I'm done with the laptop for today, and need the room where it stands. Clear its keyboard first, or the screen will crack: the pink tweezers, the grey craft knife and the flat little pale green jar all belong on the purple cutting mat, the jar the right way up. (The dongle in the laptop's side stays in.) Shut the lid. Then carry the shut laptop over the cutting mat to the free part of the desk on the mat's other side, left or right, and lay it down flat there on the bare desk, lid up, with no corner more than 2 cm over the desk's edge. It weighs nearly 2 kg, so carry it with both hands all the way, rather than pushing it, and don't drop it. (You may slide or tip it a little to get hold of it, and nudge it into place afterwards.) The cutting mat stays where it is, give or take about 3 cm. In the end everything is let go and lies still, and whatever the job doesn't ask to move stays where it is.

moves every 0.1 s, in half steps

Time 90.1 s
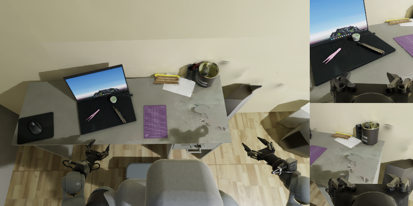C566 R620753313471560575594502535090e609717170 L423786318522555580596501473089e419747173

L482504523494508502460
L465508545488514507460
L450506560487516509463
L452508558484516507483e364466590
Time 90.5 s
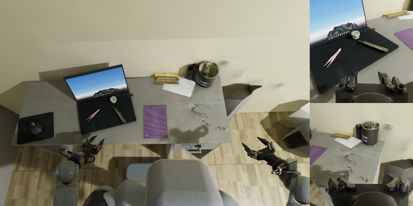C566 R620753313471560575594502535090e609717170 L418787327528563573593502463046e403748185

L448510560485516509493e364442592
L462512533490510507500
L466510532490510505500
L463512545486514505500e416432582
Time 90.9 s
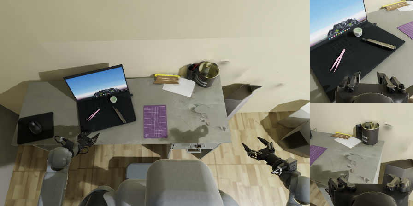C566 R620753313471560575594502535090e609717170 L412789334531569566589502455042e386740197

L450508560485516509500e403408605
L464512533488508507500
L464512533490508507500
L463514545486514507500e448414592
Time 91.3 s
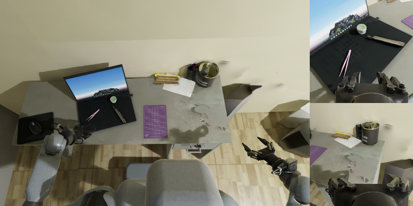C566 R620753313471560575594502535090e609717170 L404790344534576555584502446042e371725215

L452508556487516509500e450396608
L462512533490510507500
L468512522490506505500
L476508524490506503500
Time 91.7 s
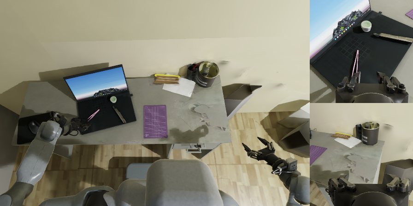C566 R620753313471560575594502535090e609717170 L398791352535581547579501439042e365710231

L474502530494506504500
L475508520494506502500
L481508513494506502500
L483506511494504502500
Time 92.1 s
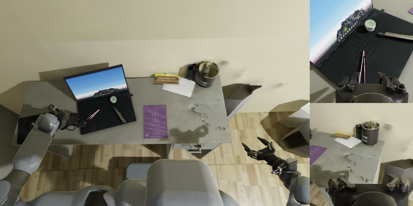C566 R620753313471560575594502535090e609717170 L395792356536583543576501435042e364701241

L489506509
L489506509496502502500
L488506507
L491502509498502502500
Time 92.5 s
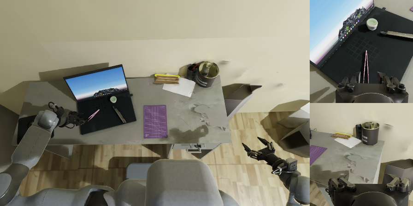C566 R620753313471560575594502535090e609717170 L393792358535584540575500434042e364696247

L490504507496502502500
L494502504
hold
hold
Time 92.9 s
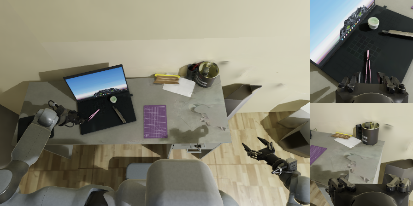C566 R620753313471560575594502535090e609717170 L392793359535585539575500433042e365694250

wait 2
L509512509
L518526521
L520536523
L515534519
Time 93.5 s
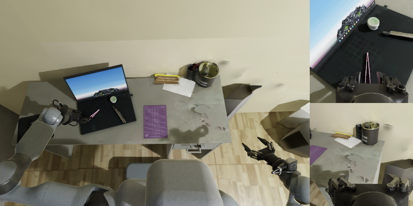C566 R620753313471560575594502535090e609717170 L396798363535585539574499433042e366691257

L511528517
L505516512
L503514510
L505514512
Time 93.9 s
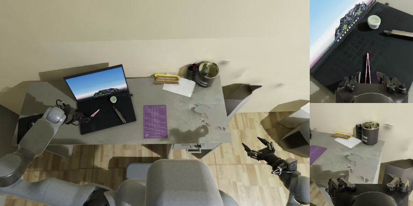C566 R620753313471560575594502535090e609717170 L397802365535585538574499433042e367690262

L507512510
L505510508
L503508510
L503508510
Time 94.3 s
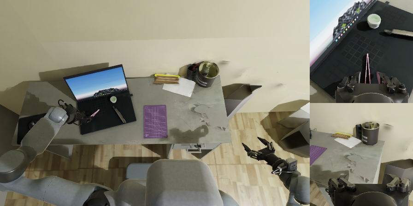C566 R620753313471560575594502535090e609717170 L398805366535585538574499433042e368690265

L503508510
L503508508
L500502506
L500498504
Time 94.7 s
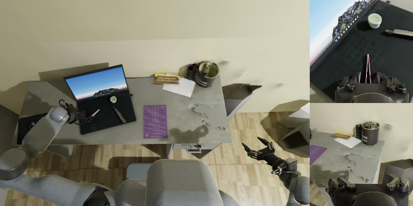C566 R620753313471560575594502535090e609717170 L399806366535585538574499433042e369690266

hold
hold
hold
hold
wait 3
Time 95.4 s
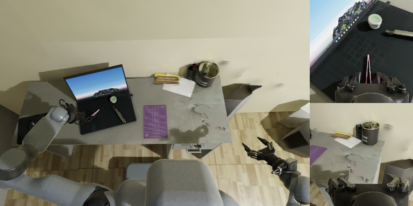C566 R620753313471560575594502535090e609717170 L399806367535585539575500433042e369690266

L498500500500502500460
L498500500500502500460
L498500500500500498470
L500502500500500498490
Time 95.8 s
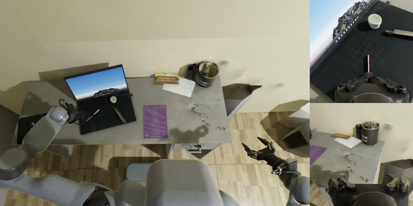C566 R620753313471560575594502535090e609717170 L399806367535585539574500433004e369690266

hold
hold
hold
L502480500
L504458500
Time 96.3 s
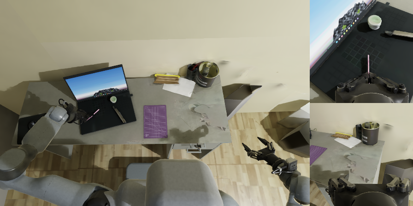C566 R620753313471560575594502535090e609717170 L399803367536585538574499433004e368690265

L514438499
L524430496
L520456497
L510486499
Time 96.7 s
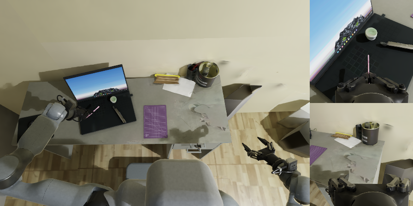C566 R620753313471560575594502535090e609717170 L402793367536585539574500433004e367689260

L500502496
hold
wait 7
L530500498500492500497
L560500494500486500497
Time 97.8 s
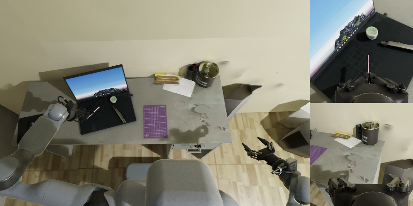C566 R620753313471560575594502535090e609717170 L404794366533585540577500437004e367689259

L556496494502492500497
L556494496502492500497
L562496496500484500497
L582496490500486498497e507484518
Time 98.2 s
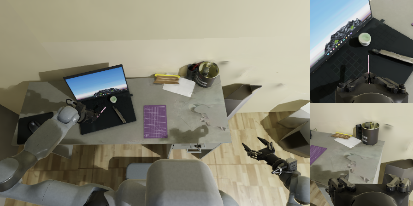C566 R620753313471560575594502535090e609717170 L416793365529585544583500445004e367689259

L558498492500492498497e507478520
L554498494500492500497
L562500496500484502497
L582498490500486500497
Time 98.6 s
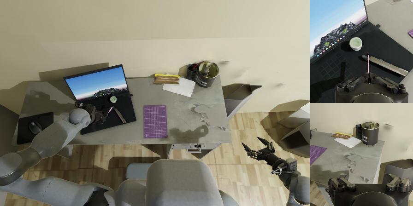C566 R620753313471560575594502535090e609717170 L427793364524585546589500454004e369686264

L557498490500494500497
L554498494500492500497e519470539
L564498495500484500497e528464554
L578498490500484500497
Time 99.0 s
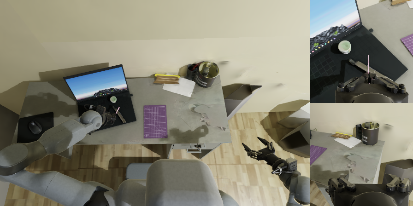C566 R620753313471560575594502535090e609717170 L439793363520585549593500463004e372682272

L551502490500492500497
L554500492500492500497
L562498496500484500497
L584496492500486500497
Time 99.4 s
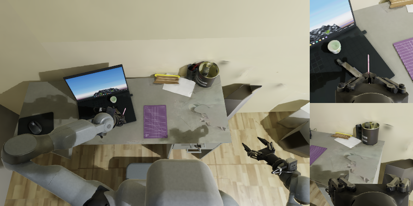C566 R620753313471560575594502535090e609717170 L450793362514585550596500473004e378680282

L554498494500492500497
L554500492500490500497
L560500494502482500497
L584498490500486500497
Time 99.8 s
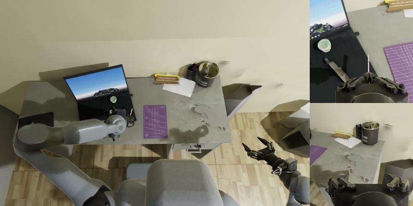C566 R620753313471560575594502535090e609717170 L462793360509585552599500483004e386680293

L554500492500492500497
L552498496502490500497
L560500494500484500497
L582498492500486500497
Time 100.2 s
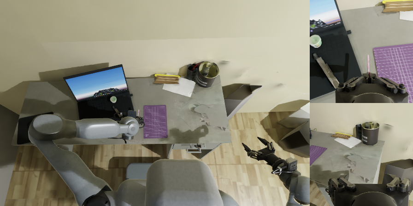C566 R620753313471560575594502535090e609717170 L474793359504585552600500492004e396681304

L550498498500490500497
L546518499500490500497
L544532499500486500497
L554536492500490500497
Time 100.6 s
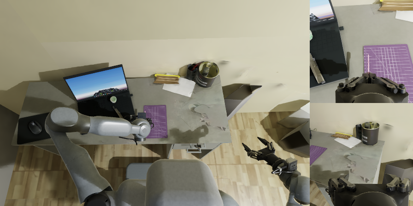C566 R620753313471560575594502535090e609717170 L483797358500585553600500500004e406685312

L528520500500492500497
L512524499e509530509
L502528504e500532506
L500532500
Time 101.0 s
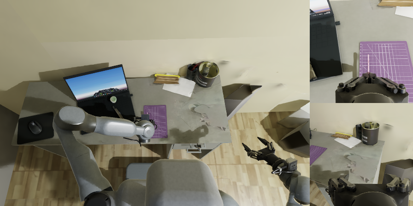C566 R620753313471560575594502535090e609717170 L486802357499585552600500502004e410690316

L500522504
L502520500
L502516500
L502514500
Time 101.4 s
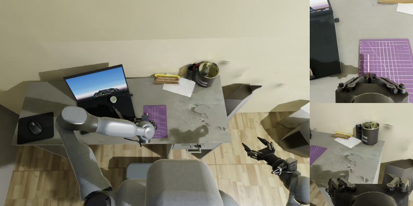C566 R620753313471560575594502535090e609717170 L486805357498585552600500503004e411692316

L502514502
L502514502
L502514502
L502510502
